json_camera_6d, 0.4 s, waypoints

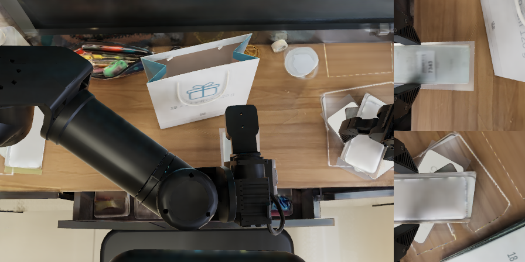R 343 29 843, 1 22 98, 91 41 -10, 80. L 86 91 803, 1 12 99, 100 -5 0, 63. Camera 855, 0 -22 -98
{"right": {"position": [0.343, 0.029, 0.843], "rotation": [0.420, -0.886, 0.194, 0.907, 0.409, -0.096], "gripper": 0.080}, "left": {"position": [0.086, 0.091, 0.803], "rotation": [-0.045, -0.992, 0.117, 0.999, -0.046, -0.003], "gripper": 0.063}}

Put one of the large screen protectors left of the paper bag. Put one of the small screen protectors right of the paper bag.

{"right": {"position": [0.342, 0.029, 0.844], "rotation": [0.419, -0.886, 0.200, 0.908, 0.407, -0.097], "gripper": 0.074}, "left": {"position": [0.166, 0.054, 0.821], "rotation": [-0.045, -0.993, 0.112, 0.999, -0.046, -0.010], "gripper": 0.056}}
